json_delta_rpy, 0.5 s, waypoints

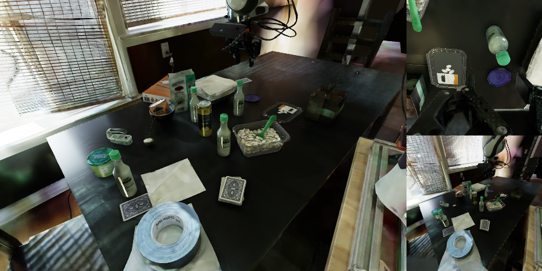R 566 -255 255, -3 -24 -97, 99 -10 -1, 60. Camera 186 503 520, 51 -63 -59, -80 -60 -5

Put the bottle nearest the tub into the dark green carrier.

{"arm": {"position": {"x": 27.3, "y": -22.0, "z": -36.5}, "rotation": {"roll": -2.0, "pitch": -0.1, "yaw": -2.2}}}
